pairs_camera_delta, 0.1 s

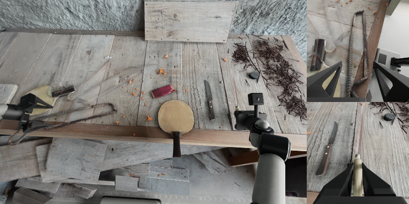R 359 48 643, 2 -29 96, 100 -1 -2, 20. L -429 58 632, 67 19 72, 27 84 -47, 83. Base. Camera 624, -2 -48 -88

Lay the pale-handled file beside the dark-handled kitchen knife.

R: position x=-4 y=+4 z=+11 rotation rx=+0.0 ry=-0.5 rz=+0.0 grip=-11 | L: position x=+0 y=+0 z=+0 grip=+1 | base forward=+0 left=+0 turn_left=+0.0
